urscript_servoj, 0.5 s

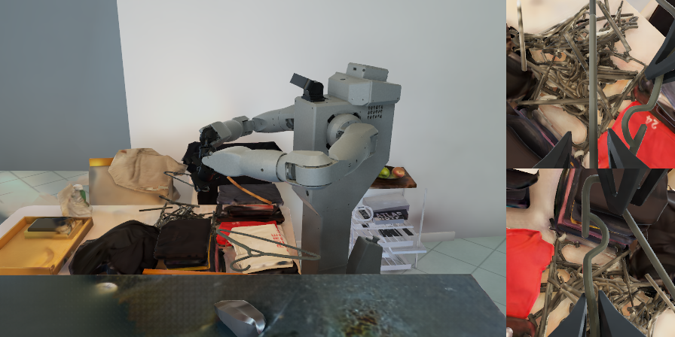R joints -53 -61 56 117 -28 -40 47, 540 -113 257, 27 61 -74, 96 -12 26, 10. L joints 92 43 -97 -103 89 47 12, 581 -25 269, 12 -62 -78, -91 -38 17, 28. Torso joints -343. Base. Head -6 64. Camera 980 1618 963, -34 -88 -34, -93 36 0
servoj([-0.9317, -1.0631, 0.9750, 2.0448, -0.4935, -0.6987, 0.8174]) # right
rq_move(228) # right
servoj([1.6116, 0.7589, -1.6980, -1.8016, 1.5612, 0.8169, 0.2177]) # left
rq_move(175) # left
set_torso([-0.343])
set_base([0.000, 0.000, 0.0000])
set_head([-0.1026, 1.1083])

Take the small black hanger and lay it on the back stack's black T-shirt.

servoj([-0.9327, -1.0632, 0.9750, 2.0456, -0.4925, -0.7019, 0.8152]) # right
rq_move(255) # right
servoj([1.6070, 0.7489, -1.7012, -1.7966, 1.5597, 0.8070, 0.2190]) # left
rq_move(255) # left
